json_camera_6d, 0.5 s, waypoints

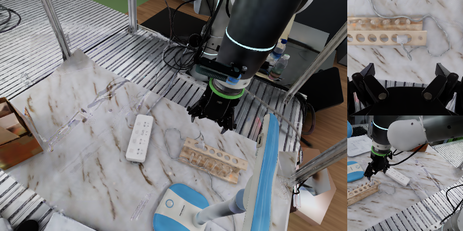R 112 39 636, -12 60 79, -92 -36 13, 96. Camera 692, 12 -60 -79
{"arm": {"position": [0.112, 0.039, 0.636], "rotation": [-0.366, 0.713, -0.598, -0.923, -0.361, 0.134], "gripper": 0.096}}

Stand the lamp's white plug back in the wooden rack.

{"arm": {"position": [0.113, 0.038, 0.638], "rotation": [-0.367, 0.715, -0.595, -0.923, -0.361, 0.135], "gripper": 0.096}}
